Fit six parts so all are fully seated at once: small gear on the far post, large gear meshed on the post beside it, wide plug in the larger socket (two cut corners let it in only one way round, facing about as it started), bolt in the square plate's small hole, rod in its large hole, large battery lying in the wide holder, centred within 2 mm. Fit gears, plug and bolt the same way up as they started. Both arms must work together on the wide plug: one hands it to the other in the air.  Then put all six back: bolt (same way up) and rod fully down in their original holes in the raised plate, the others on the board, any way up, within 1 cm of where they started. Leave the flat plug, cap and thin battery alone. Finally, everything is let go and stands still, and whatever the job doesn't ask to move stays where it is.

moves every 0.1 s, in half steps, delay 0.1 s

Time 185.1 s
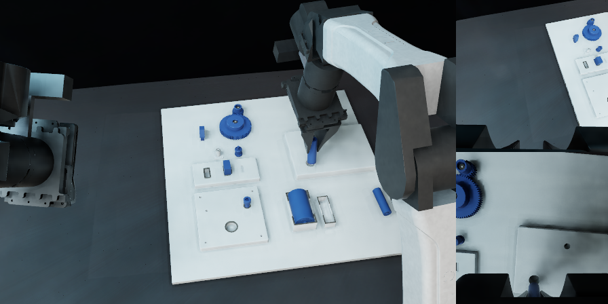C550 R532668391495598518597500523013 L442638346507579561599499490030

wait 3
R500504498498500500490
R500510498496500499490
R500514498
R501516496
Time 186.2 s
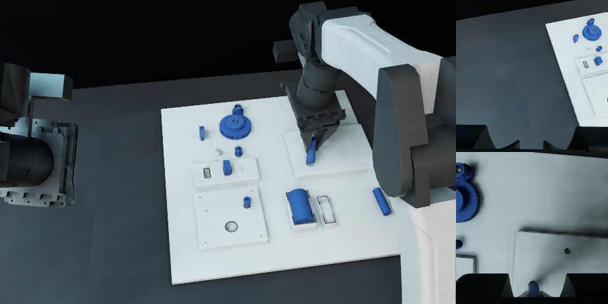C550 R532670392495598518597500523013 L442638346507579561599499490030

R501504496
R501504496
R501504496
R501504496
R501504496
R501502496
R501502496
R501500496
R501500496
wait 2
R502500499
R501502502500500498490
R501502504
R501502506502500499490
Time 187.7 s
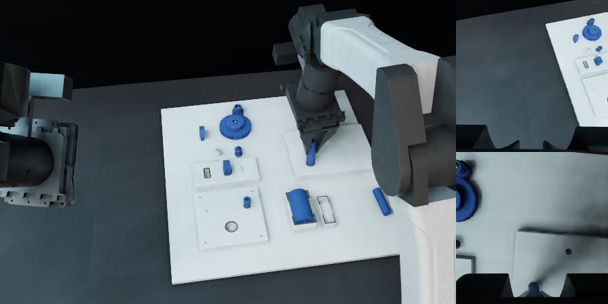C550 R532671392496598517597500523013 L442638346507579561599499490030

R500502508
R500500508504500501490
R499502506
R499502504
R499502504
R499502504
R499502504
R499502504
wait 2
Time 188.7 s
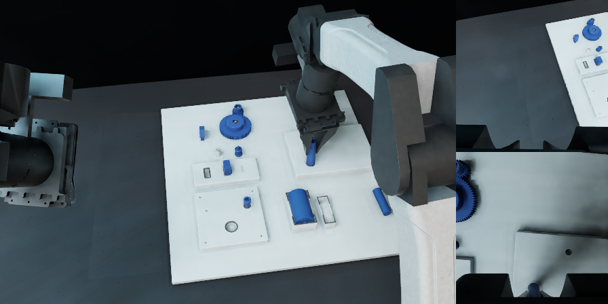C550 R532671392496598517597500523013 L442638346507579561599499490030

hold
R499498504
R499498504
R499498504
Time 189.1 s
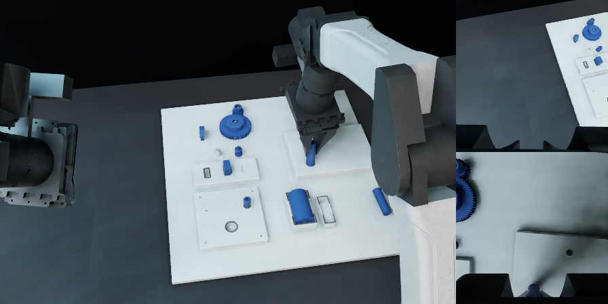C550 R532672392496598517597500523013 L442638346507579561599499490030

R499498504
R499498504
R499498504
R500498502504500501490
R500498502510500502490
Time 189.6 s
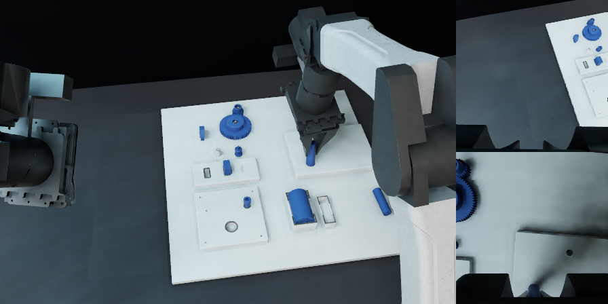C550 R532672392496598518597500523013 L442638346507579561599499490030

R502498499519500505490
R503498497529502507490
R503498497531502508490
R503498497529502509490
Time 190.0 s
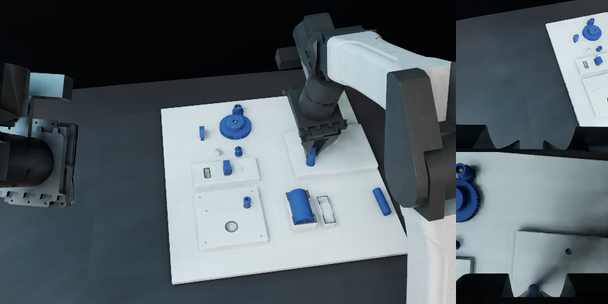C550 R533672392493595529597500523013 L442638346507579561599499490030

R502498499519502507490
R502496500513502505490
R502496500505502503490
R502500500
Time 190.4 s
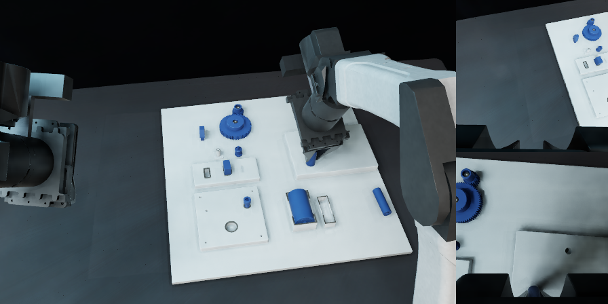C550 R533674391491592539597500523013 L442638346507579561599499490030

hold
hold
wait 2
R500500500500502502521
R500500500500502502521
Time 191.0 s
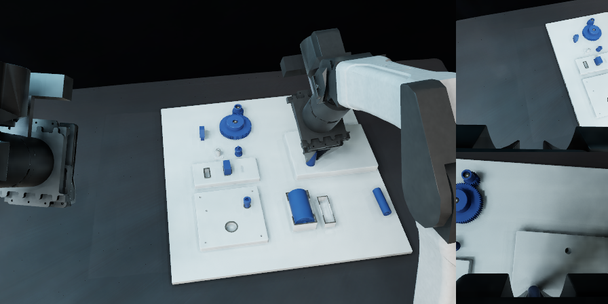C550 R533674391491591540598500522014 L442638346507579561599499490030

R500500500500500502519
R498500491
R497502485
R497502485494498499500
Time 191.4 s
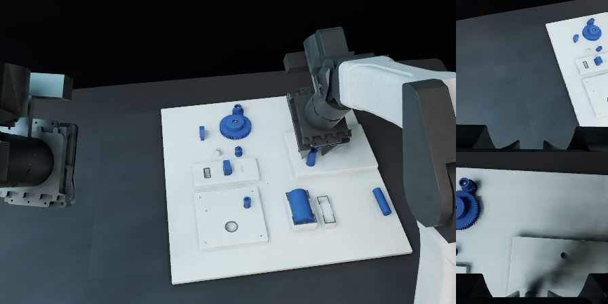C550 R534673393490590542598501521034 L442638346507579561599499490030

R496460493500498500500
R494416499506500501500
R495390497506498501500
R494370501510498502500
R472396479508490500500
